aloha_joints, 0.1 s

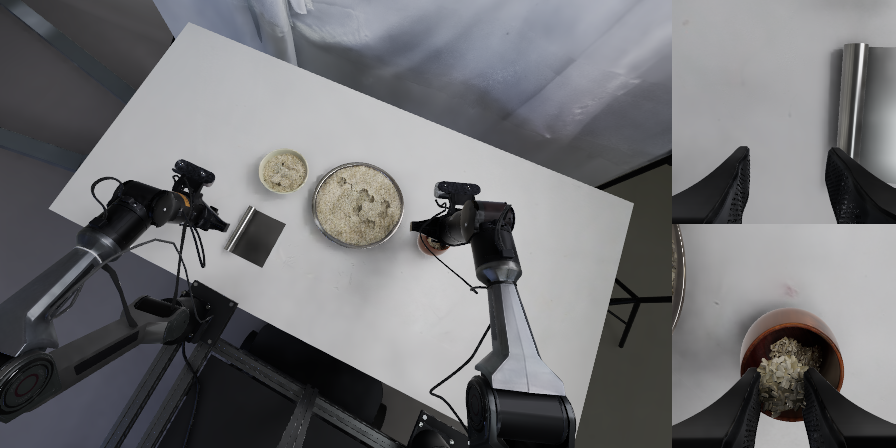R joints 22 120 -96 -1 64 0, 419 -140 109, 14 6 -99, 35 -94 0, 21. L joints 11 75 -38 4 48 6, 225 354 114, 22 9 -97, 2 -100 -9, 37. Camera 168 -2 786, 24 12 -96, 44 -90 0
[0.198, 1.316, -0.659, 0.065, 0.840, 0.113, 0.37, 0.383, 2.086, -1.673, -0.013, 1.117, -0.001, 0.21]

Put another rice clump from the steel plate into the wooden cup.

[0.198, 1.316, -0.659, 0.065, 0.840, 0.113, 0.38, 0.375, 2.158, -1.688, -0.020, 1.130, -0.006, 0.14]
